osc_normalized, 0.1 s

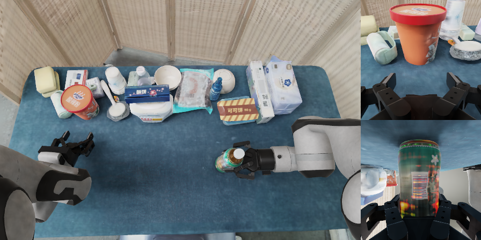R 385 -182 84, -1 98 -19, -100 -1 0, 49. L 496 377 40, 89 -6 -45, -6 -100 2, 85. Camera 255 -1 841, 35 -2 -94, 0 -100 2

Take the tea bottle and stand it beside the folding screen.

[0.000, 0.000, 0.000, 0.000, 0.000, 0.000, 0.08, 0.001, 0.000, -0.004, 0.000, 0.000, 0.000, -0.99]
